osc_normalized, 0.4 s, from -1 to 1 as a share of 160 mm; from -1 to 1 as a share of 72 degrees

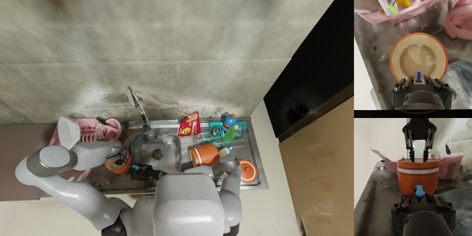R 306 255 155, 35 91 -23, 93 -36 2, 42. L 336 323 226, 5 12 -99, 93 -37 0, 31. Camera 31 -9 1378, 47 -3 -88, -4 -100 1

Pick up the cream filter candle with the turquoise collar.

[0.121, -0.559, 0.189, -0.176, -0.015, 0.072, -0.09, 0.005, -0.015, 0.269, 0.000, -0.002, 0.000, 0.31]
